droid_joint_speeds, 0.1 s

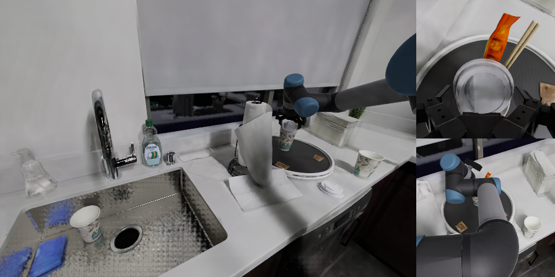R joints -197 -54 77 -137 -112 39, 777 -193 164, 26 -47 -85, -87 -49 0, 85. Camera 149 558 465, 84 -36 -42, -37 -93 4

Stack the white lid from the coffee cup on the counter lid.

[-0.01, 0.02, -0.02, 0.00, -0.01, 0.01, 0.03]
